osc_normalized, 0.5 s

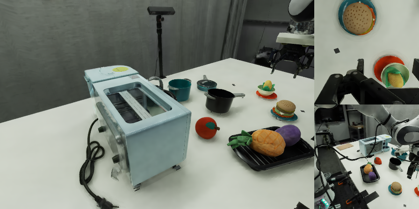R 533 -293 161, 1 -1 -100, 96 27 1, 74. Camera 283 560 445, 70 -50 -52, -59 -81 -2

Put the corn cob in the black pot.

[0.224, -0.333, -0.133, 0.004, 0.000, 0.055, -0.78]
